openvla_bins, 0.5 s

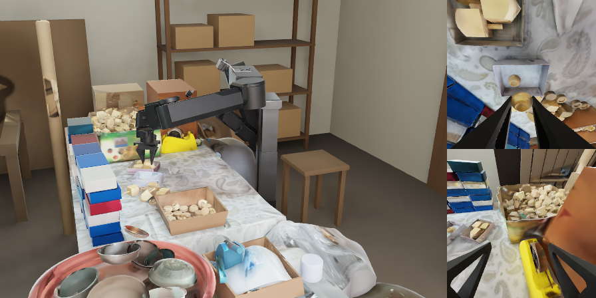R -217 -162 2253, -93 38 5, -10 -37 92, 99. L -325 55 1941, -2 97 24, 99 5 -12, 33. Base. Camera 816, 0 -94 -34

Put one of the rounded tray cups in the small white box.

128 128 128 128 128 128 253 116 133 146 128 128 127 68 128 128 128
